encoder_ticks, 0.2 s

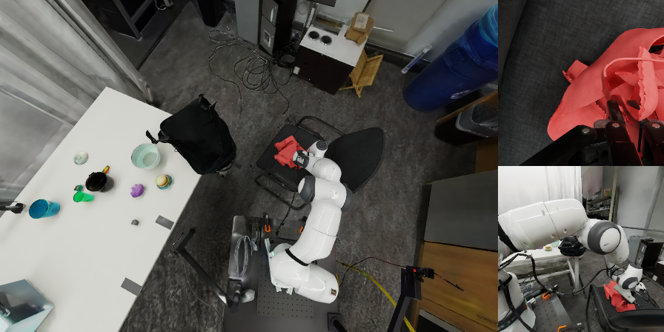R joints -15 73 0 -80 -1 155 -5, 643 -172 -222, 2 -1 -100, 16 99 0, 11. Camera 204 218 1089, 27 3 -96, 9 -100 0
1873,2882,2054,1137,2040,3812,1987,11

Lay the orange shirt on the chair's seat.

1868,2897,2058,1158,2036,3800,1994,0
